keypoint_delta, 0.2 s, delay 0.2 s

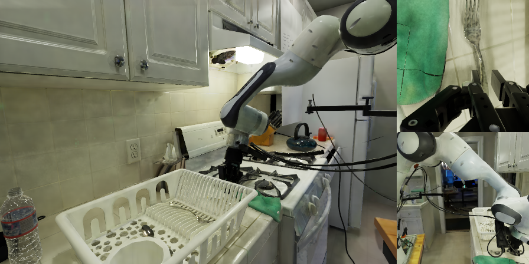R 100 339 700, -28 89 -35, -70 -44 -56, 22. Camera 385, 0 15 99, 100 3 0

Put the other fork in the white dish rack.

R506503489501505518504504501
